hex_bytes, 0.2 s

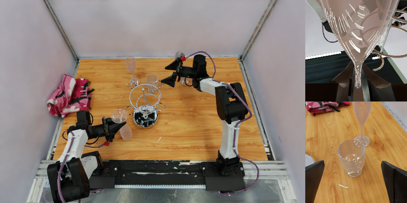R 51 800 649, -96 8 25, 25 4 97, 93. L -153 766 346, 96 10 26, -26 4 96, 9. Camera 968, -2 86 51, 100 2 0

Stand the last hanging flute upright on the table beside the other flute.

8008008008008008000007828FE75E6D585B8F5FFF
